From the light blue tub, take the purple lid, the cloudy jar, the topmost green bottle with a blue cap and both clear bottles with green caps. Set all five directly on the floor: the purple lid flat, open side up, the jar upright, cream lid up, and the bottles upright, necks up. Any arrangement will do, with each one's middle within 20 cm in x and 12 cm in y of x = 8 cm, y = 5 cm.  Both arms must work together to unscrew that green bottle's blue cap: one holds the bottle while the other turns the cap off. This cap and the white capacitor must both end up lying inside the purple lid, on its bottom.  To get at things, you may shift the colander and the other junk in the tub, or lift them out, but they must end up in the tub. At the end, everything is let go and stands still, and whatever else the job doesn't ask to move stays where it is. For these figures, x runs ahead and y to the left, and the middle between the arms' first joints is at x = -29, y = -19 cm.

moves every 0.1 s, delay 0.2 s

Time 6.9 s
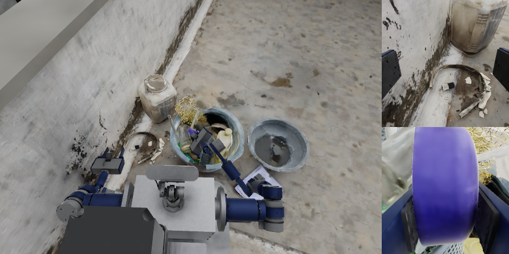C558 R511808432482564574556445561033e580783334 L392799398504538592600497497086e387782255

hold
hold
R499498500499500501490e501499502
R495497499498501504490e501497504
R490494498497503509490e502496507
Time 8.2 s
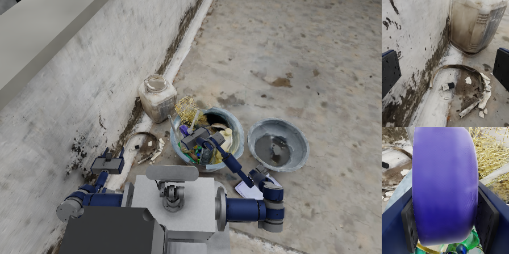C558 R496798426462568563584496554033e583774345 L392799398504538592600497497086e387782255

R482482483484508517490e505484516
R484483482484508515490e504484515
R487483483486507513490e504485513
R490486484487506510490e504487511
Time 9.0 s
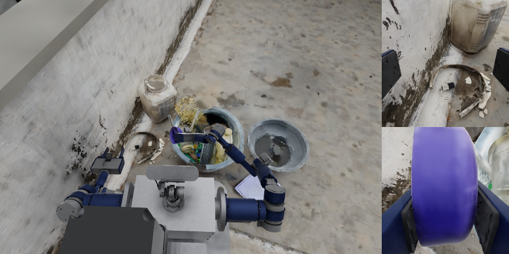C558 R484786413445570546584548527033e586764355 L392799398504538592600497497086e387782255

hold
hold
hold
hold
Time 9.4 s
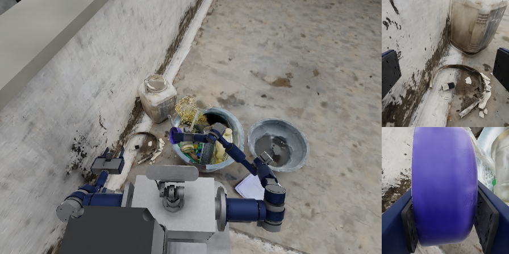C558 R484785413445570545583549526033e586763356 L392799398504538592600497497086e387783256

L506501503500501497500e499502503
L523501512501503489500e495507512
L546500522501506480500e491514525
L566497528499509473500e487518537
L579493529497512468500e484520547
L587489526495515467500e482518553
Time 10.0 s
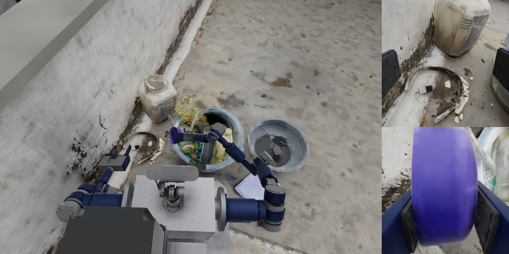C558 R483785413445570545583549526033e586763356 L410799405521536591595469490086e384787265

L588487519492516468500e482514557
L582487511489516472500e483509557
L571489504487515477500e484505553
L557492499487513483500e486501546
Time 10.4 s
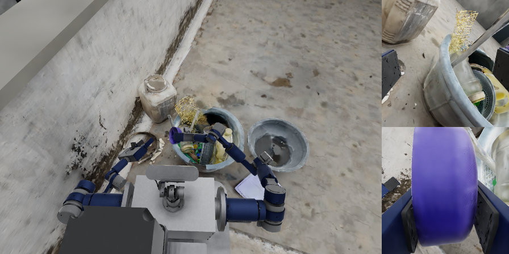C558 R483785413445570545583549526033e586763356 L451795412559529575563425480086e377792288

L541495497490510488500e490499535
L523497497494506493500e494498520
L508499499498502498500e497499508
hold
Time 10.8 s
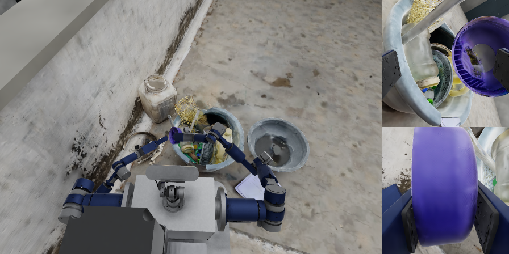C558 R483785413445570545583549526033e586763356 L465793410572528564548414483086e374793301

hold
hold
hold
L507502505499500500460
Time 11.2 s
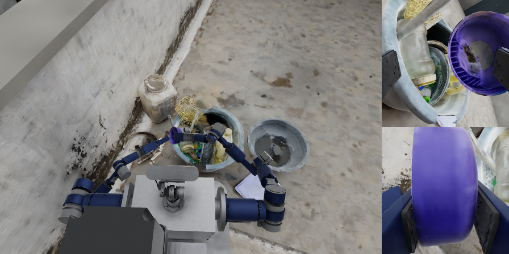C558 R483785413445570545583549526033e586763356 L465793410572528563548414483086e374793303

L513504509499501501460
L510502507500501500478
L508502506500501500475
L508503506499500500480
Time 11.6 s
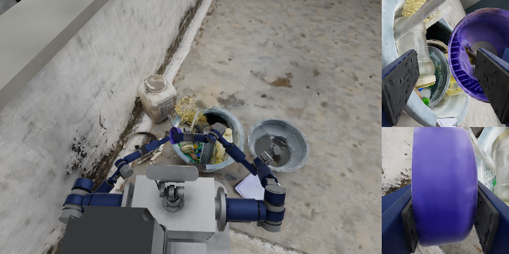C558 R483785413445570545583549526033e586763356 L469794412572529563549414484046e376793306

L508502506500500500492
L505502504
L504501504
L504501504
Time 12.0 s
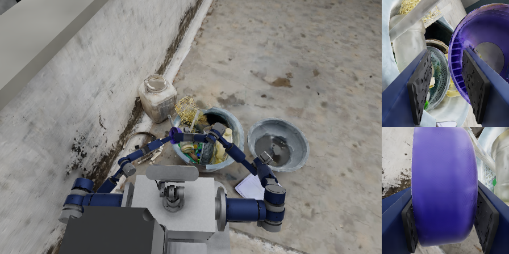C558 R483785413445570545583549526033e586763356 L472796414573530562549414484026e378794308

L504501504
L504502504
L504502504
L503501503
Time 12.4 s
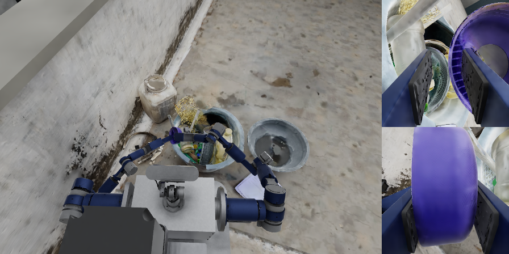C558 R483785413445570545583549526033e586763356 L473796416573530562549414484026e380794309

L502500501500500500474
L501500500500500500474
L500501500500500501493
L500500500500500500493
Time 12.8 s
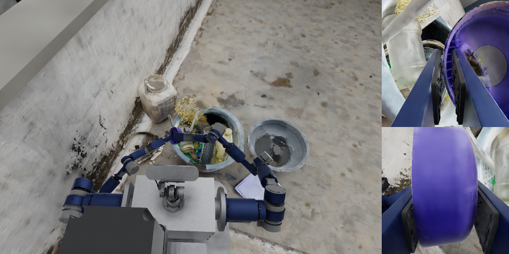C558 R484786413445571545584549525033e586763356 L475796416573529562548414483007e381794310

L499500500500500500493
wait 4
R500500500500500500522
R500500500500500500522
R500500500500500500516
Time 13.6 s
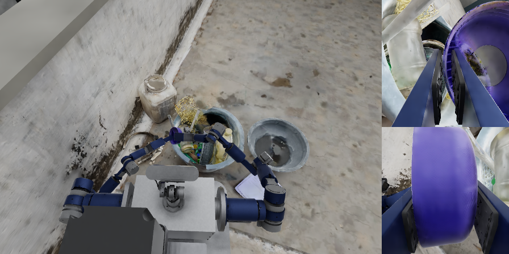C558 R484786413445571545584549525038e586763356 L475796416573529562548414484007e381794310

hold
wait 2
R510487493
R520475485
R514483491
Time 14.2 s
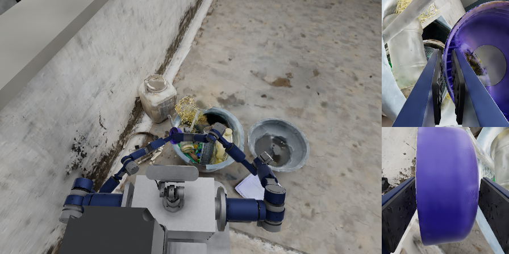C558 R486782410445571544583549526054e588762356 L475796416573529562548414484007e381794310

R504496498
hold
hold
L484531498497499508493e496500493
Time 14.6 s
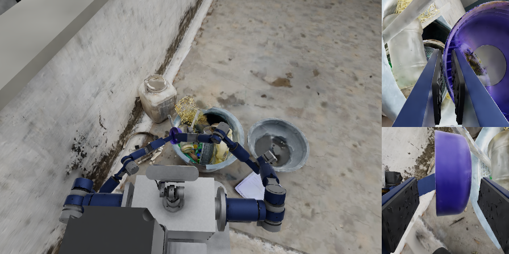C558 R488779409445570545583549526054e590761357 L475796416573529562548414484007e379794308

L439605487491496528493e485499475
L382675459483497548493e473495456
L416617464487499532493e481496469
L399607443485501533493e480492468
L426572459490502524493e486494478
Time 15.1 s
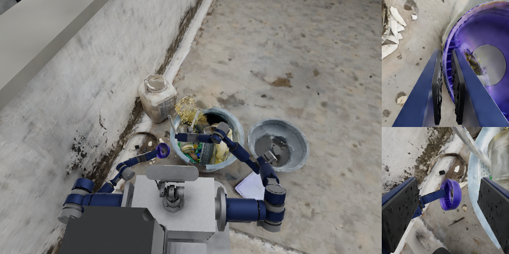C558 R488779409445570545583549526054e590761357 L436851405543572555587451497007e372792297

L407578436484503527493e483491474
L414559443487504524493e486491478
L449536461491502514493e491495486
L493504495
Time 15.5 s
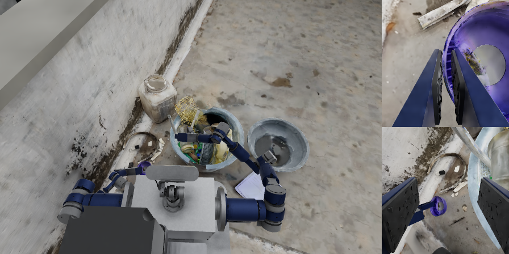C558 R488779409445570545583549526054e590761357 L401879383515591539599484500007e367790290

hold
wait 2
L500508500501500501493
L500515500502500501493
L501513499
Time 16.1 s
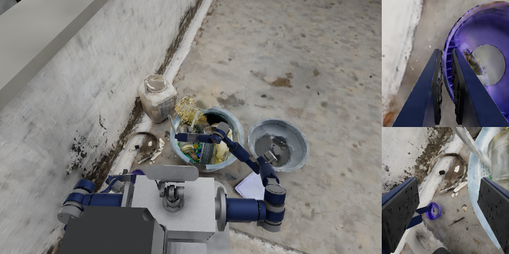C558 R488779409445570545583549526054e590761357 L400882383514591540599486498007e366789287

L501508500
L500503500
hold
L500500500500500500517
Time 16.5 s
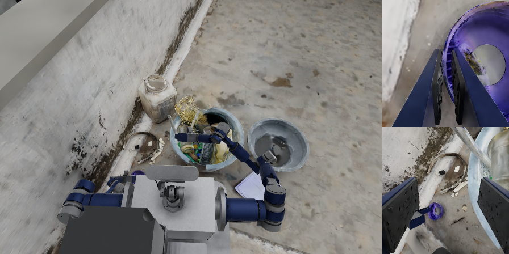C558 R488779409445570545583549526054e590761357 L400885382513591540599486498007e368790287

L500500500500500500517
L500500500500500500508
hold
hold
